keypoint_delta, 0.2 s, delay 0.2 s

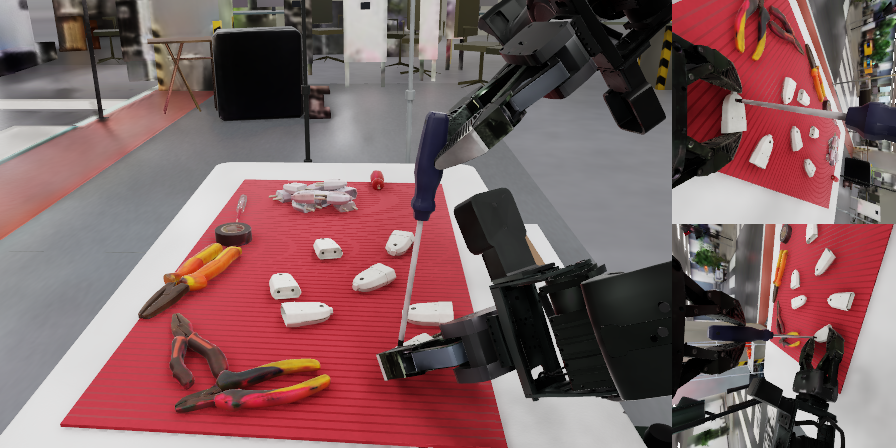R 99 157 597, -75 64 -18, 19 -6 -98, 26. L 79 380 590, -45 54 71, 85 0 53, 61. Camera 395, 0 36 93, 100 0 0

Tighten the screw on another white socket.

R498474513509499453505503504 L500500500494500496506500504
